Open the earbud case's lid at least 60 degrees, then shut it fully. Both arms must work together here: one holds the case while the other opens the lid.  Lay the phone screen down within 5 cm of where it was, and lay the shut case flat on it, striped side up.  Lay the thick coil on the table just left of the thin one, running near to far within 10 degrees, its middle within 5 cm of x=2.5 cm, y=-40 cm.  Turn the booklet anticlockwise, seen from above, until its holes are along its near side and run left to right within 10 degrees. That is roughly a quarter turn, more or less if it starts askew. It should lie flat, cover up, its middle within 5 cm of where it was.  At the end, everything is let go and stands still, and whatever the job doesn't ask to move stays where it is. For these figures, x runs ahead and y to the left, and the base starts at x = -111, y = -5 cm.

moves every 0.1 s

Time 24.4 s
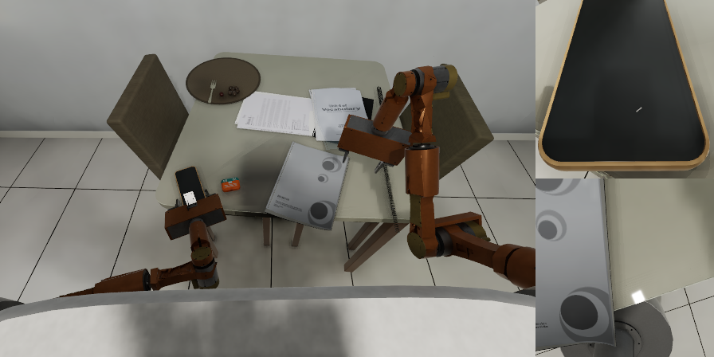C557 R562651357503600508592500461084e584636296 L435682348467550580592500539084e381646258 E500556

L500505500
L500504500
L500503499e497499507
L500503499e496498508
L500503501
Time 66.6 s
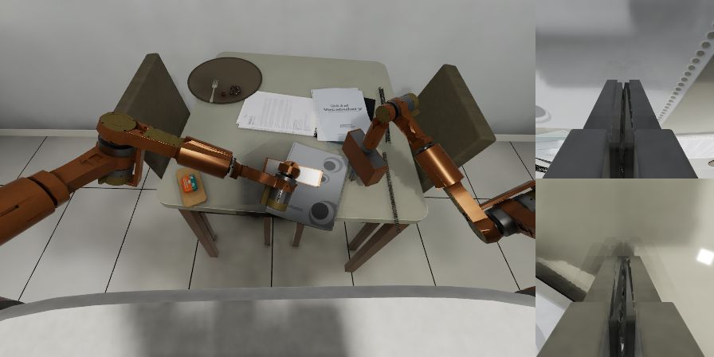C557 R567685368499600500532500405000e619632304 L518674367515583553404499528000e426591330 E500556

L518502500501495499500
L520503501501494500500
L521502500501495499500
L517502500500496499500
L512502498500497500500
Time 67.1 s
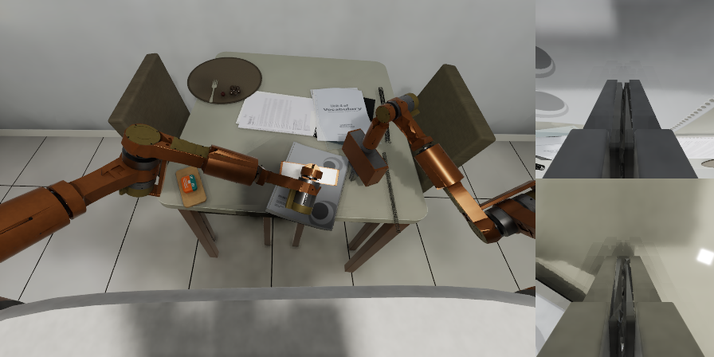C557 R567685368499600500532500405000e619632304 L526675368510583555402500518000e438592323 E500556

L506505500
L505507499
L504506499
L503505500500499500500
L502505500
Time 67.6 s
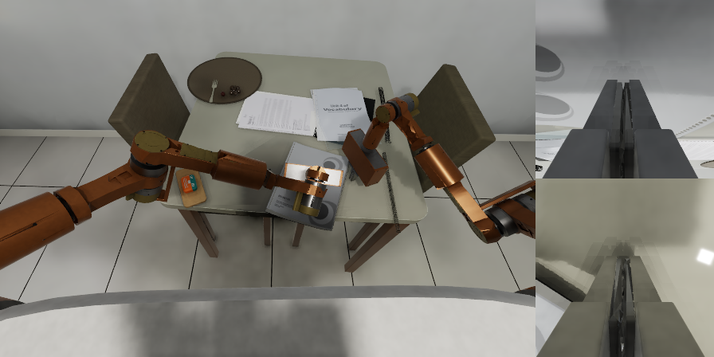C557 R567685368499600500532500405000e619632304 L529677368509582556401500517000e442593320 E500556

L502505499e506496499
L503505499500499500500e506495499
L502504500
hold
hold
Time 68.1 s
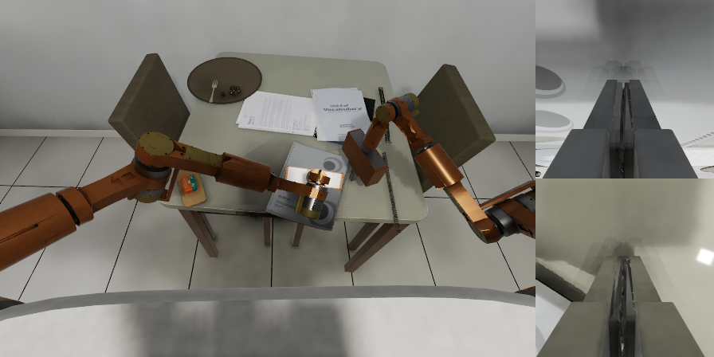C557 R567685368499600500532500405000e619632304 L529680368508583556401499516000e444593319 E500556

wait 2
L501502500
L500504500
L500505500500500499500
L500504500
L500503500
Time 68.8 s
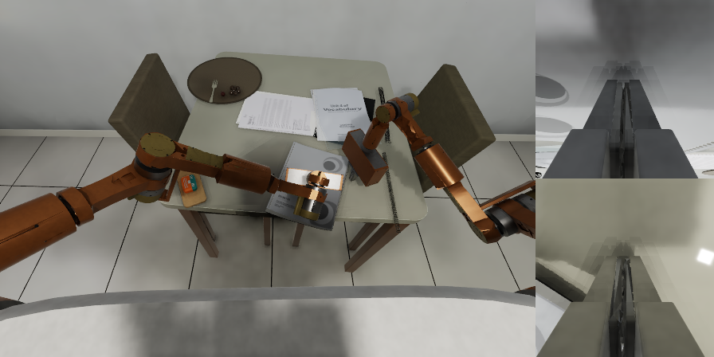C557 R567685368499600500532500405000e619632304 L530681368509583556401500516000e445593319 E500556

L500503500
L500503500
L500503500
L500503500
L500500500
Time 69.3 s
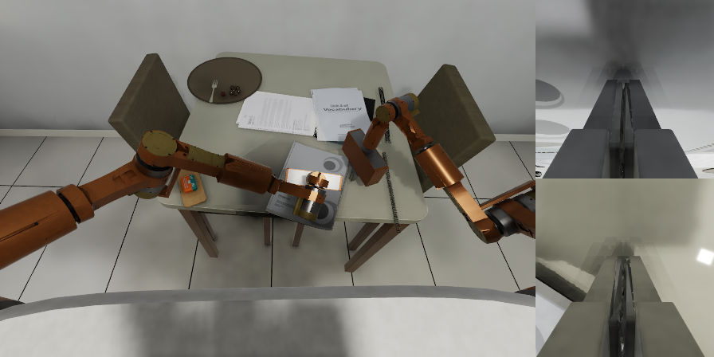C557 R567685368499600500532500405000e619632304 L530682368509582557401500516000e446591319 E500556

L500500500
hold
L500500500
L500499499
hold
hold
L499501500
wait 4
R498500502500499500500 L498501493
R495499503500497500500 L495502487
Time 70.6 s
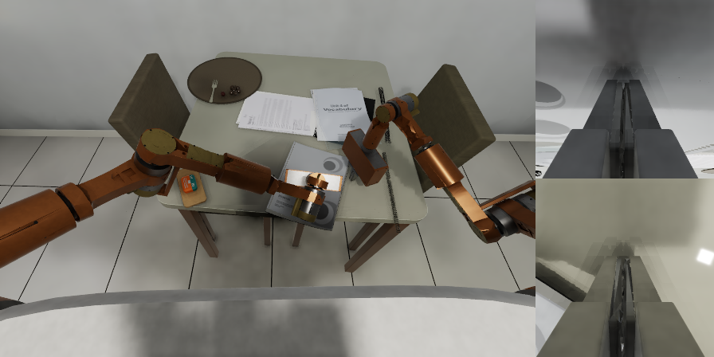C557 R567685368499600500533500406000e618632305 L529682367510582557401500516000e445591320 E500556

R494500503500496500500 L494501486
R495500504500497500500 L495500485
R494500504500497500500 L494501485
R494500504500496500500 L494501485
R493499508500493500500 L496500489
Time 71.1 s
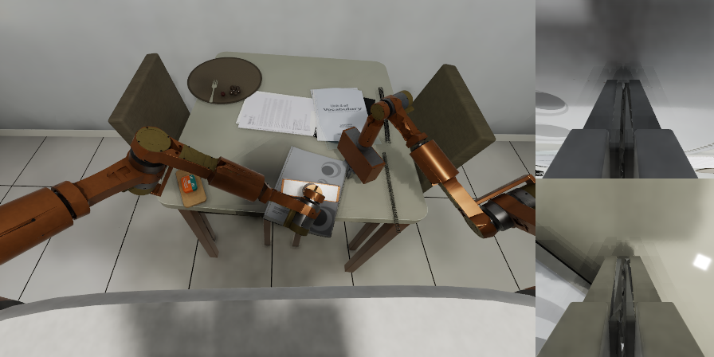C557 R564685370500600499540499408000e616630308 L527682359509582557401500516000e442591321 E500556

R493499513500490499500 L499501493
R490499518500487500500 L501501496
R489500520500485500500 L501500498
R487499521500483500500 L501500499
R484499522501482500500 L502501499
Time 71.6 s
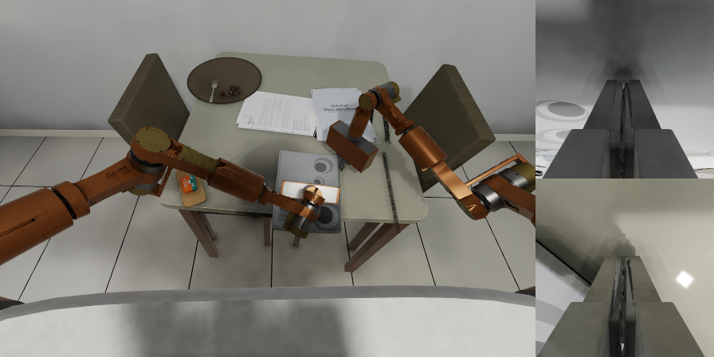C557 R559685380501600499564499423000e611625316 L526682358509582557401500515000e442591321 E500556

R482498521502482499500 L502501499
R481499519502482498500 L502501499
R480499518504482497500 L502501500
R480498516505483496500 L502500500
R479498513506483496500 L502500499
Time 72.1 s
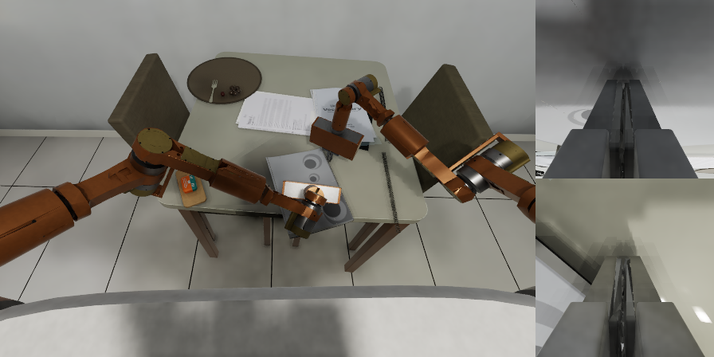C557 R549685389506600507586499449000e603620323 L527682358509582557401500515000e443592321 E500556

R478499513506483497500e482499501 L502501499
R478499511506483498500e482501499 L502501500
R476499508506483498500 L502500500
R475499508507482498500 L502501500
R475499507507482498500 L502501500
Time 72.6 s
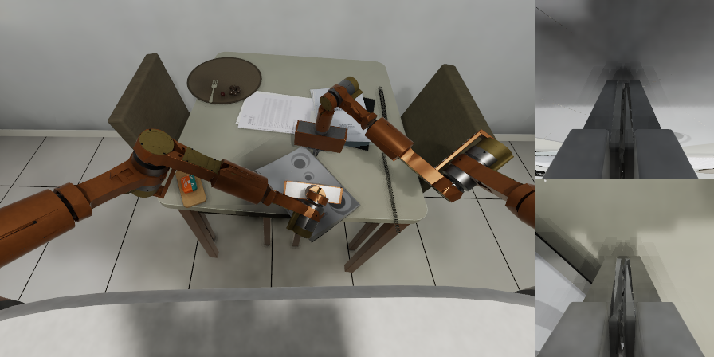C557 R537685395505598521598499480000e596619323 L528682358509582557401500515000e444591320 E500556

R476500504506483499500 L502501500
R475499503506483499500
R475499502507483500500e493507492 L502500500
R474499500507483501500e494510490 L502500501
R474500498505483501500 L502501502
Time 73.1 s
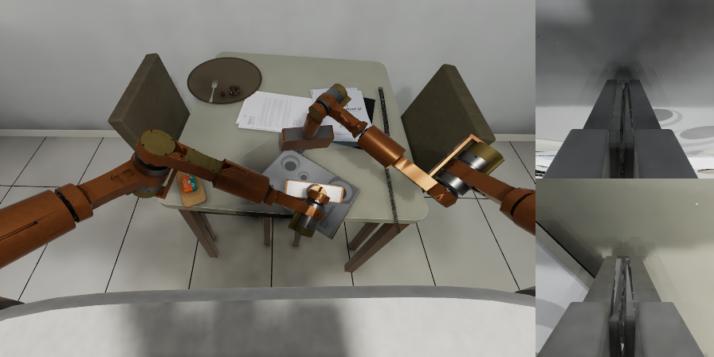C557 R524683397496594534599499513000e593621321 L529682359509582557401500515000e445591320 E500556

R475501497504482500500 L502501503
R475500497503482500500 L502501504
R474499496501483501500 L503501505
R476500494500488501500 L503501506
R482500493500493500500e487504494 L502500505
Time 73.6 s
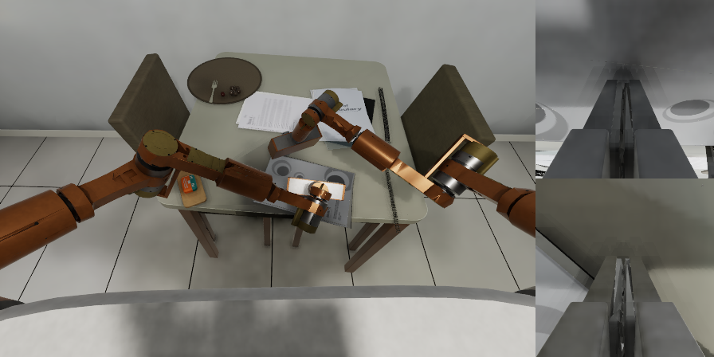C557 R511684394486593535591499541000e591621321 L531682361510582557401501516000e446591319 E500556

R485500494500495500500e487505493 L502500504
R487499496500497500500 L502501503
R491500496 L501501503
R493500496 L501500503
R494501497 L501500502
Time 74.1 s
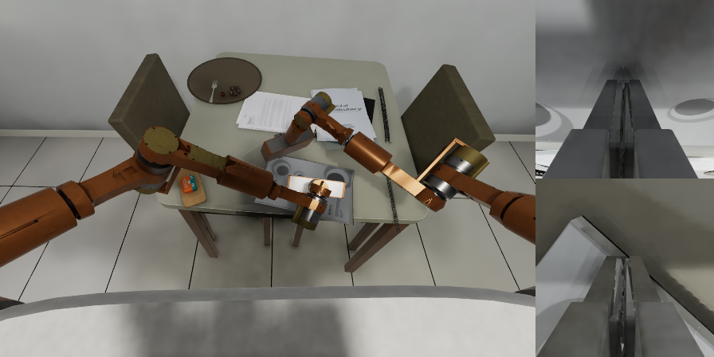C557 R506683392484593534590499544000e586622319 L531682362511582556401502516000e447589320 E500556

R494500497 L500501502
R495500497 L501501502
R495500498e494504494 L501501502
R495500497e493504493
R496500497
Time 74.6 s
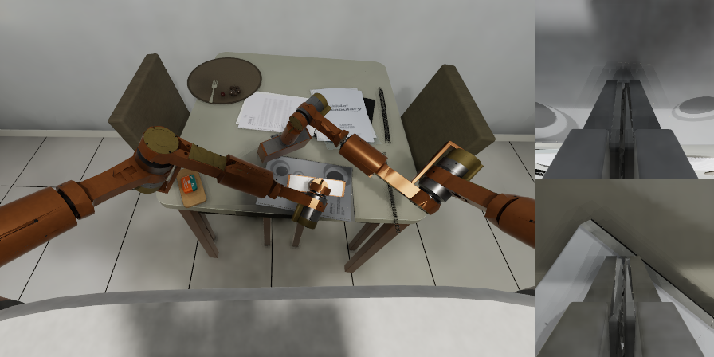C557 R503683391485593534590498544000e583623318 L532682363511582556401502517000e447589320 E500556

hold
hold
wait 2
R497501497500499501500 L499501500500500500500
R493501494
R492501493
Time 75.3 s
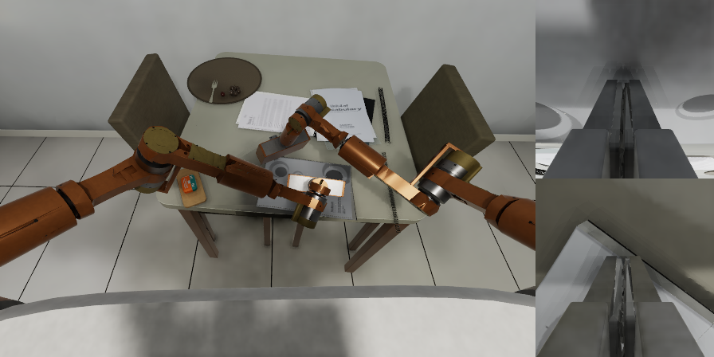C557 R501683389483593534589499545000e583623317 L531682364511582556401502517000e447589320 E500556

R493500494
R495500496
R497500498
R497500498
R497500497
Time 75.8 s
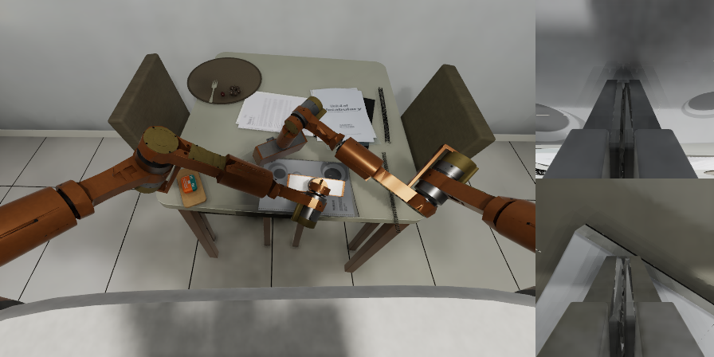C557 R499683387483593534589500545000e581623317 L531682364511582557401502516000e447589320 E500556

R496500496
R496500496
R497500498
hold
hold
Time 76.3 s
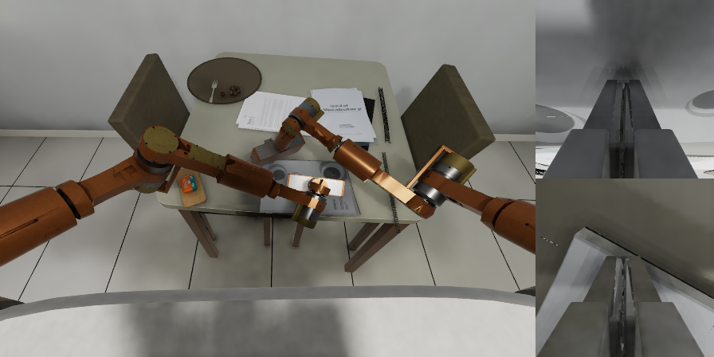C557 R497683386483593534589500545000e581624316 L531682364511582557401502516000e447589320 E500556

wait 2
R500498503
R500496505
R502485505 L500497500
R505474504 L500494500
R514476508500502500530 L498483500
R524480513501503500530 L497474499
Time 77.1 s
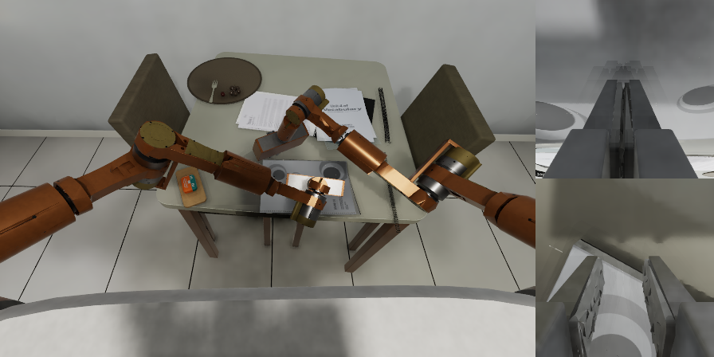C557 R501675388484593534590500544023e583622319 L530679362511583555401502516000e445587322 E500556

R529489514501504500513 L493477497500500500540
R532495514501505500500e515506496 L488481496499500500540
R531497513501505500500e513507494 L487484496499500501540
R532499512501505500500 L483487493499500501540
R533499513500505500500 L479489491499500500531
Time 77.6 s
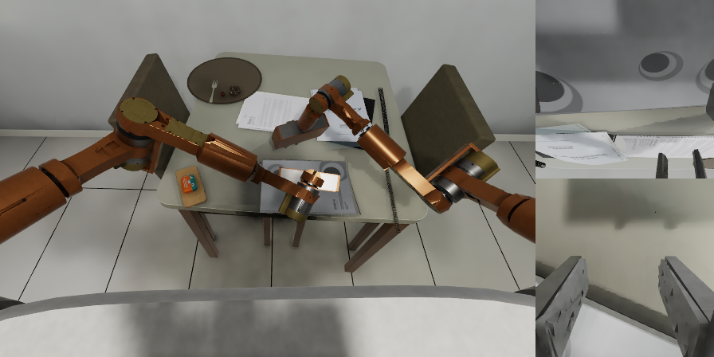C557 R515672395486592536593500537030e591623319 L524671359510584554401501517074e439581328 E500556

R533500514500505500500 L477490490499500500510
R520500508 L487494494
R520499508501503500500 L486494495
R528499512501504500500 L479492491499500500500
R533499513501505500500 L476491489
